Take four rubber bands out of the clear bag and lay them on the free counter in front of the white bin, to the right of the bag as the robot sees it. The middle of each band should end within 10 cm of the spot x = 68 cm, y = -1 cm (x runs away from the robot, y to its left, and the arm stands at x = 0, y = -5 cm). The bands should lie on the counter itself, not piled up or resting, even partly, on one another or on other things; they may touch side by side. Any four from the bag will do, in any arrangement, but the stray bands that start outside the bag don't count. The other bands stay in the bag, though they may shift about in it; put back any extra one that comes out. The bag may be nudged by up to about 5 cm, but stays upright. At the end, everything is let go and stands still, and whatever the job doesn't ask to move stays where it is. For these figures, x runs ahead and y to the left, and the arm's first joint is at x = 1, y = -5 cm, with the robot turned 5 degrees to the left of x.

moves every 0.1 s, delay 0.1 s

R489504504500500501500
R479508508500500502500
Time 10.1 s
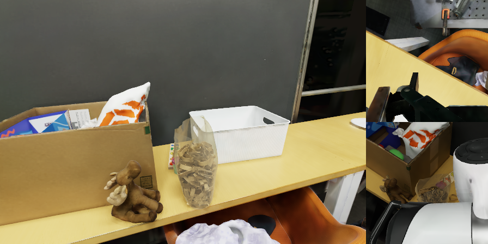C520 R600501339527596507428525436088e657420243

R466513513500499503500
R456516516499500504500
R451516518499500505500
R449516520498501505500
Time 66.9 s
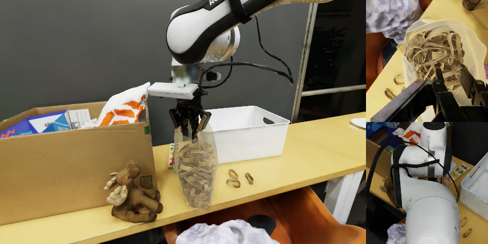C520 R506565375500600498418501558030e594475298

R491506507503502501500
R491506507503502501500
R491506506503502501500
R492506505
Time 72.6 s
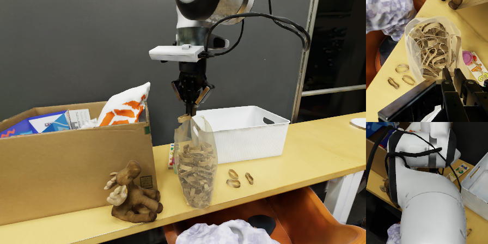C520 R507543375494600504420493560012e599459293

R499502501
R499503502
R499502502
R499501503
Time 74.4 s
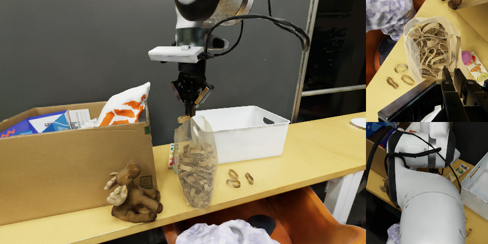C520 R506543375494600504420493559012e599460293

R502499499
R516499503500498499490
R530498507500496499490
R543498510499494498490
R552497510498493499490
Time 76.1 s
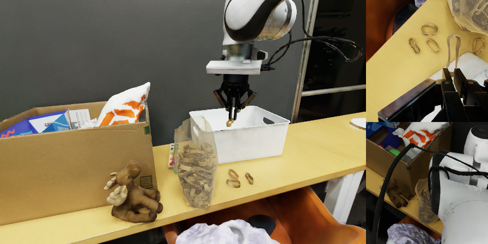C520 R544554390499600502410498543012e612450297

R530531496499492501490
R524526495499494501490
R524530497499494501490
R523533499499493501490
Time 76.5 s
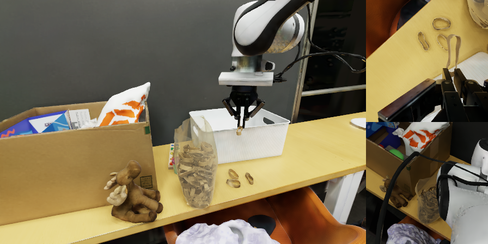C520 R551562391500600502408499538012e614451299

R525538500499492501490
R521532499499494501490
R520534500499494501490
R520535500499493501490
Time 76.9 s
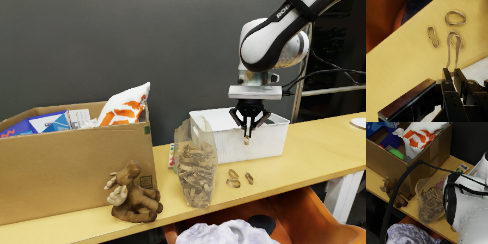C520 R558572393501600501406501533012e614454302

R521539500499492501490
R517532499499494502490
R515535499499495502490
R513537498499495502490
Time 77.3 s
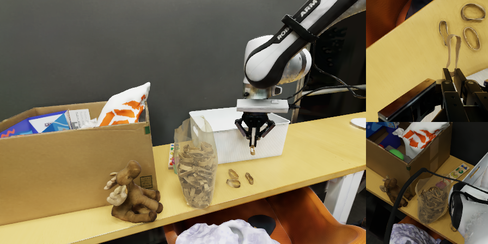C520 R563583395502600500404502528012e614458305

R512538498499495502490
R510541497499496502490
R508539497499497502490
R505534498
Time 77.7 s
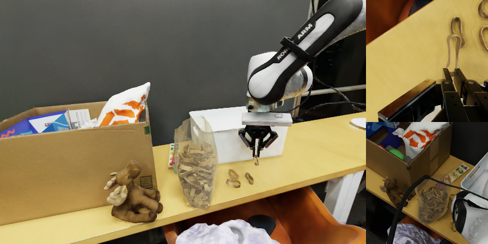C520 R567594395502600500403502525012e614463309

R501528498
R498522499
R497518500
R497514500
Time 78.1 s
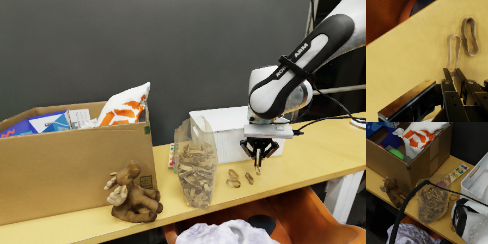C520 R568602394503600500403503524012e613467311

R497510500
R497508500
R498508500
R498509499
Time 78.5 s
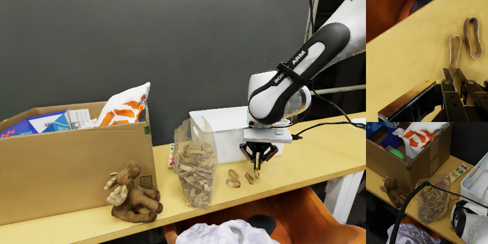C520 R568605395503600500403503524012e612470312

R498508499
R498507499
R497506499
R497504499
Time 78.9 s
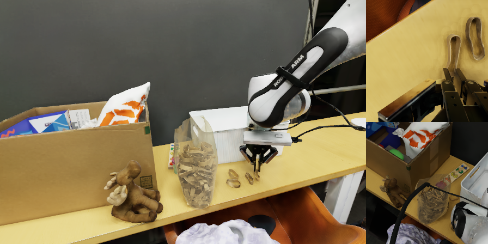C520 R568607395503600500403503524012e612471312

R497503499
R497502499500499503514
R497501499500499503511
R497501499500499503511
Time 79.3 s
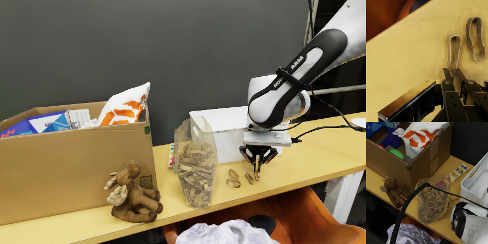C520 R568608395503600500403503524019e612471312

R498501498
R499501498
hold
R501500498
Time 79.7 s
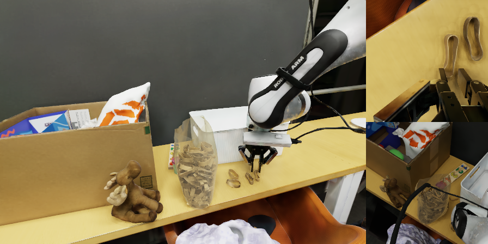C520 R568608395500600500403500523022e613471313

R501499497
R500499497
R500499497
R501499497
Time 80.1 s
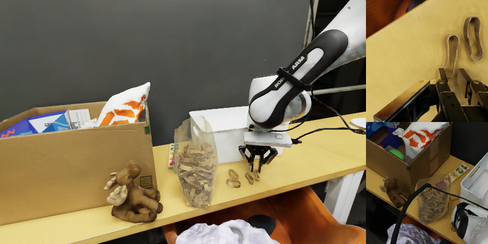C520 R567608395500600500403500523022e613471313

R501499498
R501498499
R501498499
R501497499
R501497499
R501497499
R501498499
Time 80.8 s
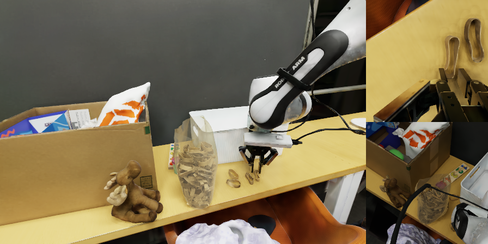C520 R568608395500600500403500523022e613471313

hold
hold
hold
hold
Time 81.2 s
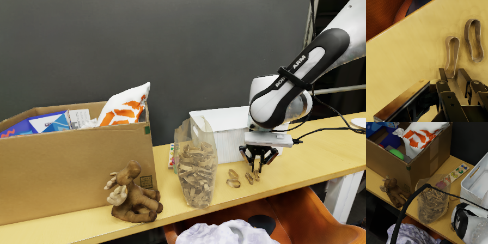C520 R568608394500600500403500523022e613470313

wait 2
R500493501
R499485501
R500471500
R501460497
R505448492
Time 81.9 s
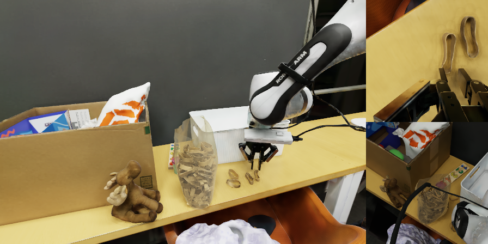C520 R567603396499600501403499523022e614467311

R508440487
R510441482498501498500
R512444479497500498500
R512454479497500498500
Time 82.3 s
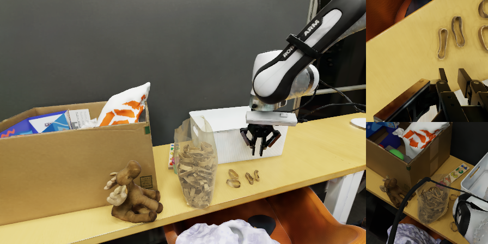C520 R568586394499600502403498523022e617457306

R512463480498500498500
R510477485
R508489489498500498500
R506497492498500498500
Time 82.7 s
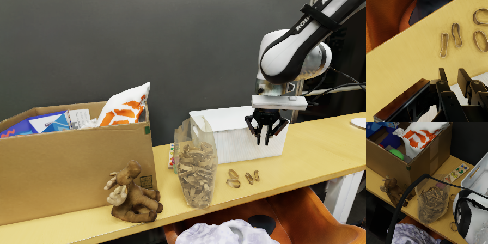C520 R570576390498600502403498523022e620449302

R505500495498500498500
R503501497
R502500498
R502499499
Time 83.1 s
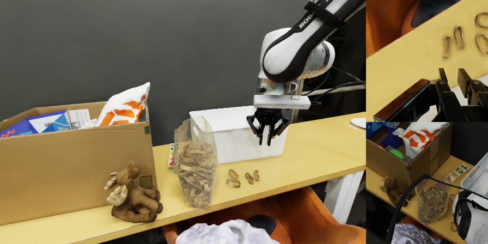C520 R571577389499600500403499523022e620448301

hold
R500498501
R500498502
R499499502
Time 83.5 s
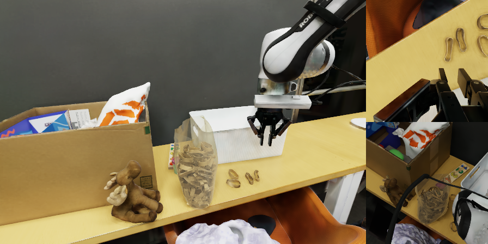C520 R571577388500600499403500523022e620448301

R499500503
R499500503
R500501502
R500502502
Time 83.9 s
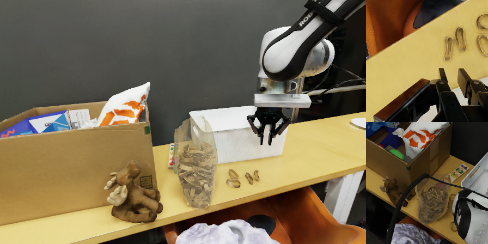C520 R571576389500600500403500523022e620448301

R500502501
R500502501
R499502501
R499502501
R499502501
R499502501
R499502501
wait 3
